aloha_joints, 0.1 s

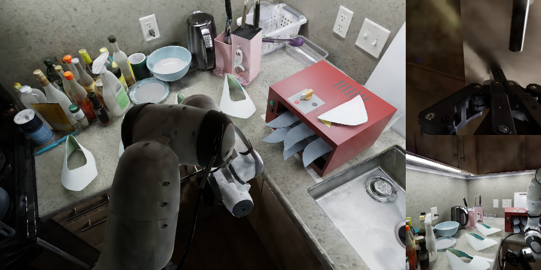R joints -10 50 -7 -122 137 123 -79, 582 -79 -107, 79 34 -52, 47 22 86, 1. Camera -11 -174 862, 60 13 -79, 8 -99 -10
[-0.179, 0.881, -0.129, -2.128, 2.384, 2.143, -1.379, 0.01]

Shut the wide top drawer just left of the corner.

[-0.164, 0.927, -0.105, -2.054, 2.414, 2.164, -1.354, 0.02]
